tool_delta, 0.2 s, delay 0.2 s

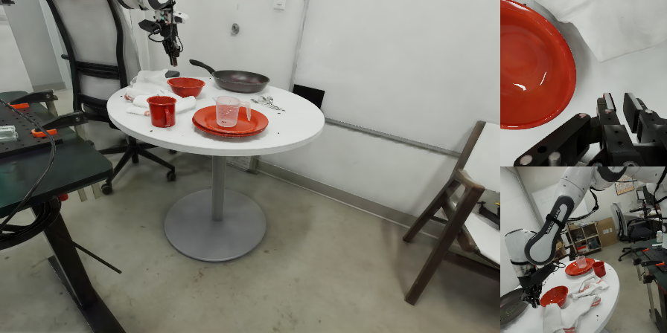R -330 222 1210, 7 98 16, -67 -8 74, 16. Camera 341, 6 52 85, 99 -11 0

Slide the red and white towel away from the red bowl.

R498500503501500500501
